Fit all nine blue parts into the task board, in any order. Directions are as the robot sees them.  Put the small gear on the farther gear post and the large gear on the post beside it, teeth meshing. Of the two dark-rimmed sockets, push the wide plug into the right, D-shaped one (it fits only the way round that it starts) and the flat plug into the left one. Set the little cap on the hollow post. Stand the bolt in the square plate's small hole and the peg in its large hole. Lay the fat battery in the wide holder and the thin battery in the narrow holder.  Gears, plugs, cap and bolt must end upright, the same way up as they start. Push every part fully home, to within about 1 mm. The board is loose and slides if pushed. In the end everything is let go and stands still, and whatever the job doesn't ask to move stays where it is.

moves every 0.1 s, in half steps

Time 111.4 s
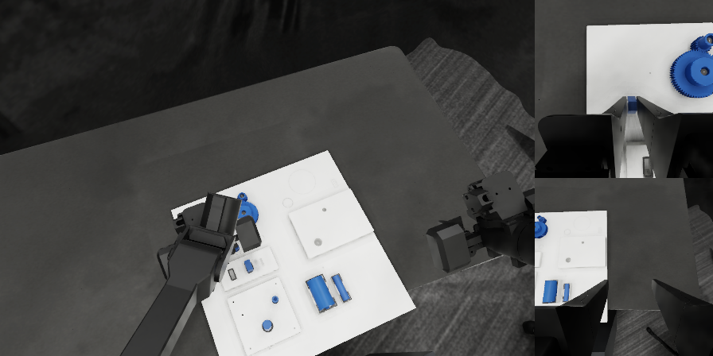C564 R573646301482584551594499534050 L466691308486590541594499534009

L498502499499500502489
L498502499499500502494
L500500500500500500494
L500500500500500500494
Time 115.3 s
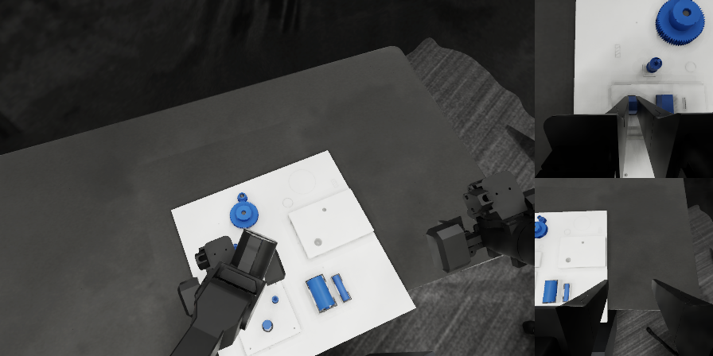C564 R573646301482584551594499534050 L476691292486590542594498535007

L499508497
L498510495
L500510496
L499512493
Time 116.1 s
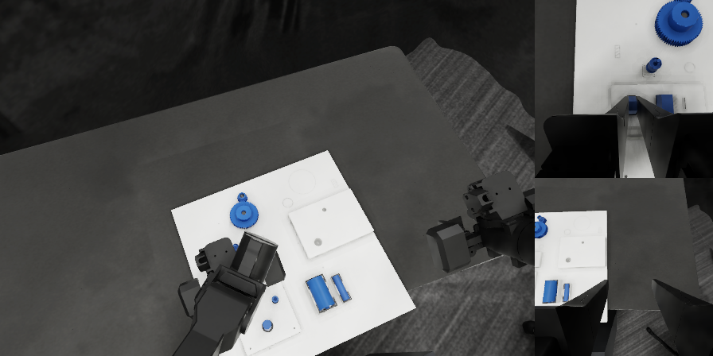C564 R573646301482584551594499534050 L476691292486589543594498535007

L499504497
L501502498500500500515
L500498500500500500515
L501496498500500500514
L500492500
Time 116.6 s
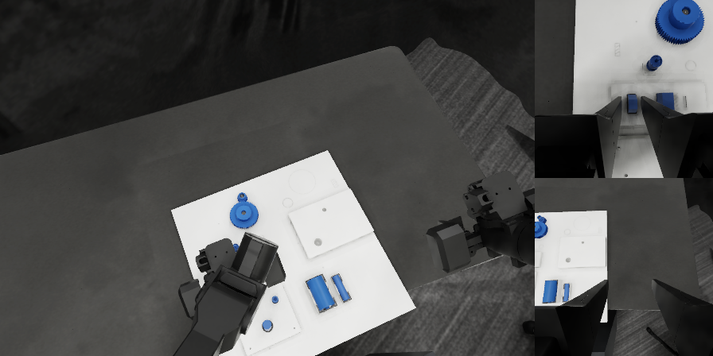C564 R573646301482584551594499534050 L476692292486589543594498535022

L500480500
L500468500
L480458485498506499532
L461452469496510499532
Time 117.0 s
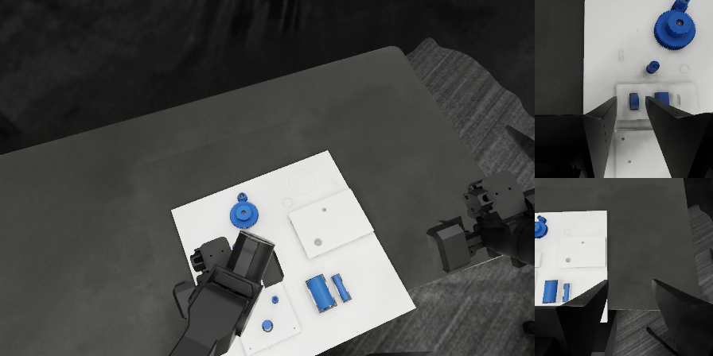C564 R573646301482584551594499534050 L474686290487590542594498533043

L437444449494514498519
L427438436494516498500
L418436430496518499500
L416434431498520499500
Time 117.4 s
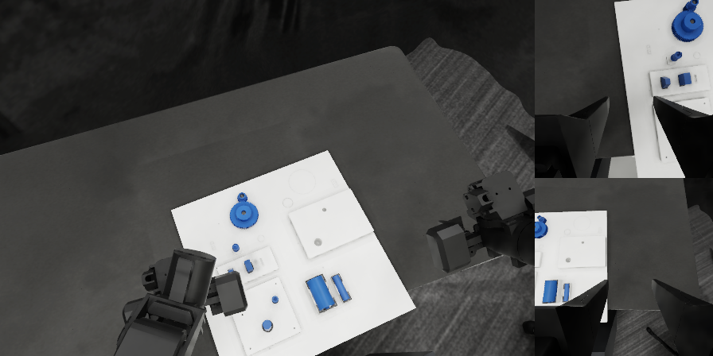C564 R573646301482584551594499534050 L459673278494591540597497523051

L416436430503520499500
L418436430504520500500
L418436430508520501500
L416432431512520503500
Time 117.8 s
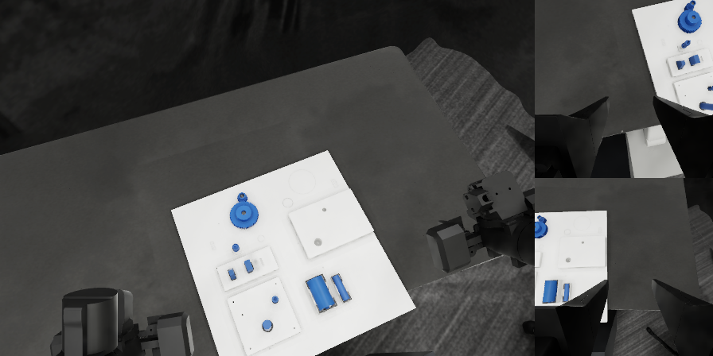C564 R573646301482584551594499534050 L442660265500590544599495509051

L421436434513520505500
L424438437514518508500
L437450447512514507500
L449462456510512506500
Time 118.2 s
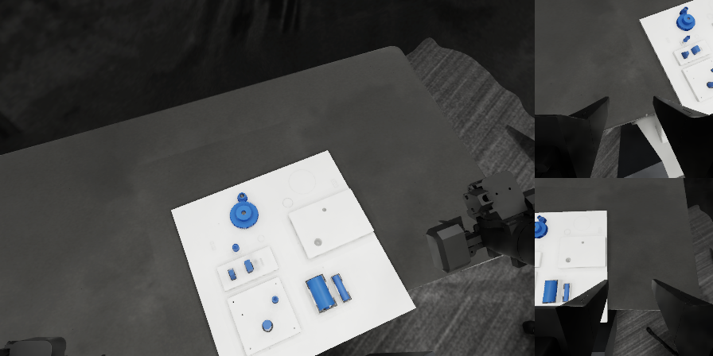C564 R573646301482584551594499534050 L428649254503586551600498498051

L468486472507508505500
L481500484505504504500
L496504494
hold
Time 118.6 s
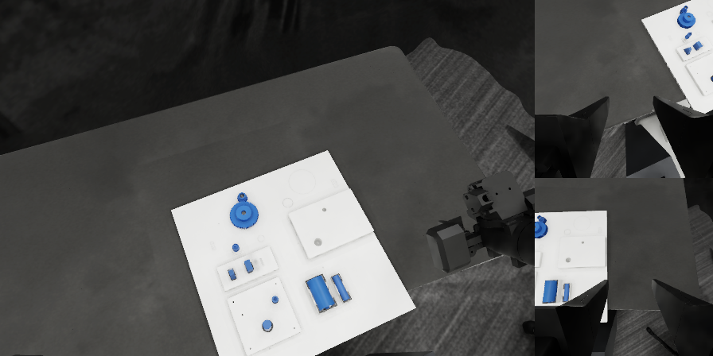C564 R573646301482584551594499534050 L425648251503585553600499495051

hold
hold
hold
hold
